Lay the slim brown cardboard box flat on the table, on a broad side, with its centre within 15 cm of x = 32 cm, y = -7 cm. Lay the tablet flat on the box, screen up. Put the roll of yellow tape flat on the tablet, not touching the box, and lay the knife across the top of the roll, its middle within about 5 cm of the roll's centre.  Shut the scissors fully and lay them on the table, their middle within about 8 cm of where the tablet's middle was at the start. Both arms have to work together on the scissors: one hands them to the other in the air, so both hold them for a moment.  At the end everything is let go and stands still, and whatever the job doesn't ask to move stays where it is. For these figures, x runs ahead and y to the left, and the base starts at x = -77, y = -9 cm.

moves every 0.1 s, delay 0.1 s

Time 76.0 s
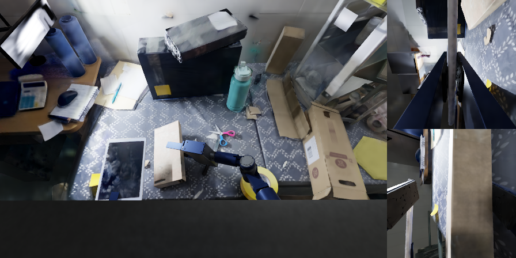C558 R479678338416541536545589504085e570630245 L434663288506502600500600498007e375619197 E500557

R513502494
R511501495
R511500495
R512500494
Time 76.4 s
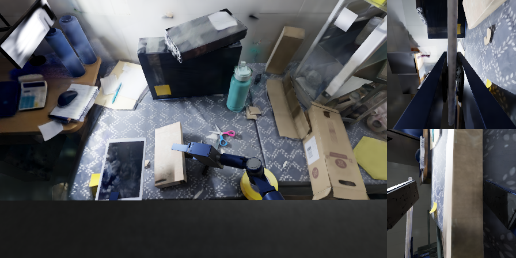C558 R484678336416541536545589505085e573631242 L434663288506502600500600498007e375619197 E500557

R513501494
R513501494
R512501495
R510488495
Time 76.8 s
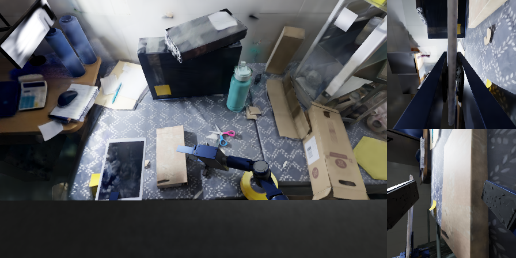C558 R489678333416540536545589505085e577632239 L434663288506502600500600498007e375619197 E500557

R509476496
R513479495503496493500
R517485495505492487500
R518485496506491486500
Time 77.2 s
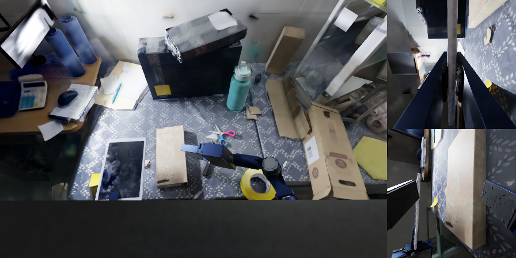C558 R495671331417545534550586508085e581633237 L434663288506502600500600498007e375619197 E500557

R518485496505491486500
R518486496505491486500
R518485497506491486500
R519485496505491486500
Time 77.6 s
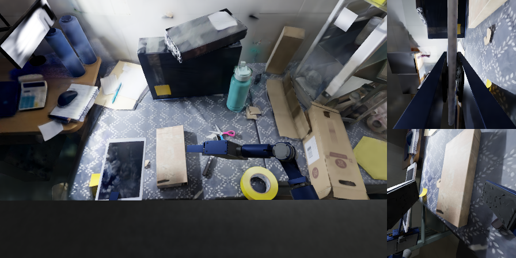C558 R503664329424559527565573522085e588633244 L434663288506502600500600498007e375619197 E500557

R519485497505490486500
R511492499503494492500
R503498501
hold
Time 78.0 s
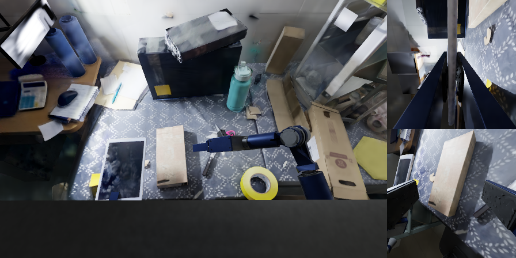C558 R508659329431568524572561534085e593632252 L434663288506502600500600498007e375619197 E500557

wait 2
R509503499501500498500e503501497
R530510497504498493500e511502490
R557519493507494487500e521502483
R579524487509490482500e529502478
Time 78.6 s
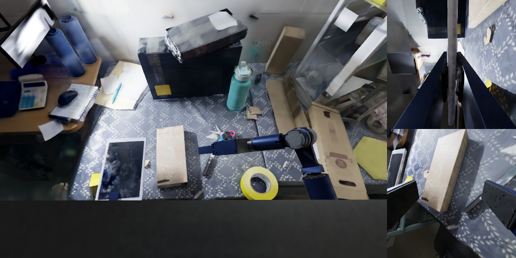C558 R517662328435572525575554538085e596633249 L434663288506502600500600498007e375619197 E500557

R592524480510488477500e534500474
R597520474509486474500e537497472
R590512471507484475500e535494476
R580507471505484477500e532493478
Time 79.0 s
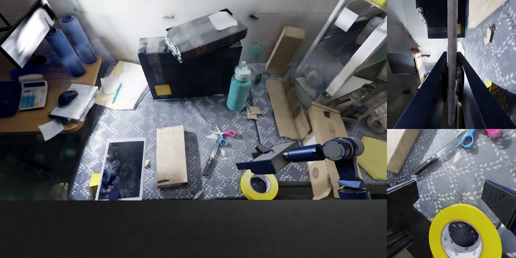C558 R556671319458587526578520559085e610632239 L434663288506502600500600498007e375619197 E500557

R562503475503486481500e525493483
R536501485501492488500e515495491
R514501494500497495500e506498497
R502500499
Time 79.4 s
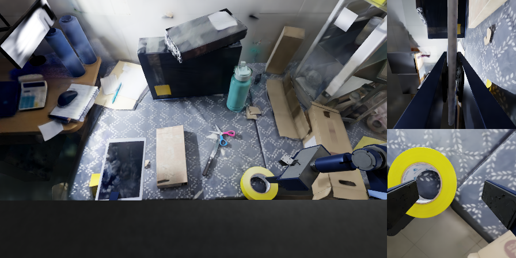C558 R578672311475594524570500572085e619630233 L434663288506502600500600498007e375619197 E500557

hold
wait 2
L512503508498499500494
L525506516496499500494
L527505516496500499494
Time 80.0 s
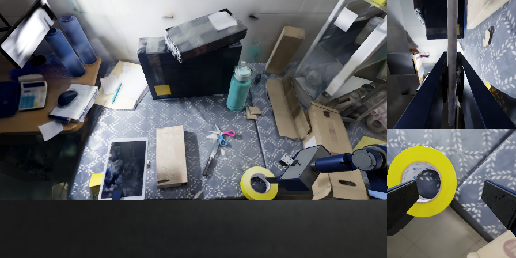C558 R578672311475594524569500572085e619630233 L438664290505504600499600496007e378620197 E500557

L527505517496499499494
L528506518495499500494e529508495
L527505517495499499493e528506495
L527505516495499499494
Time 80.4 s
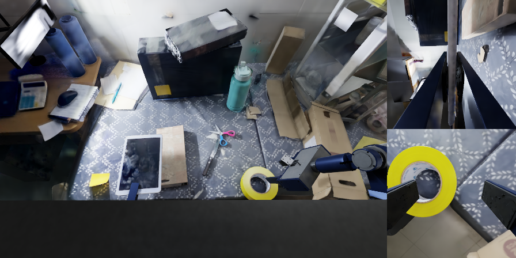C558 R578672311475594524569500572085e619630233 L450667297505511599500599489007e389624197 E500557

L528506517495499499494
L526505517496499499494
L527505517496499499494
L527505516496499500494
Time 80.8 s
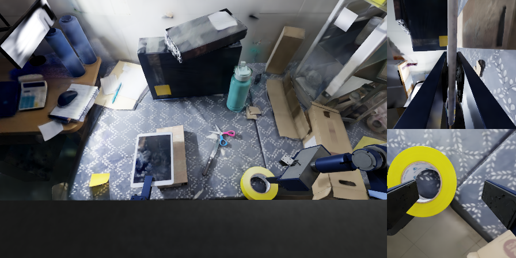C558 R578672311475594524569500572085e619630233 L461669304503518598501598482007e400627198 E500557

L523504514496500500494e528502500
L516503510497500499494e521500498
L512505507
L511508506
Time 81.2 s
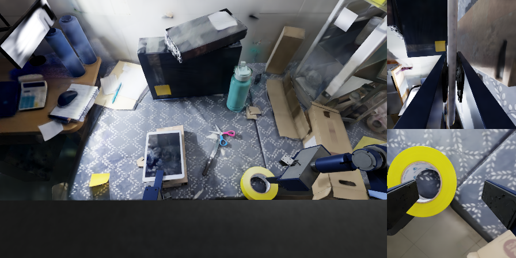C558 R578672311475594524569500572085e619630233 L469671310503522597502597477007e410628200 E500557

L509507506
L507505505
L506504504
L505503502
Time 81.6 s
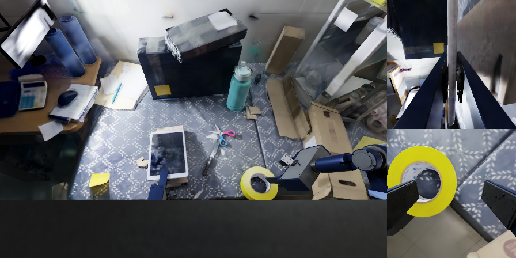C558 R578672311475594524569500572085e619630233 L472673312502522597502597478007e414629203 E500557

L503504501
L501506501
L501506500
L502506500
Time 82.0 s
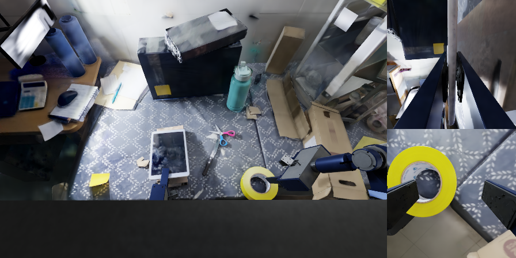C558 R578672311475594524569500572085e619630233 L473674313502522598503598478007e415630204 E500557

L501505500
L501503500
L501502500
L500502500
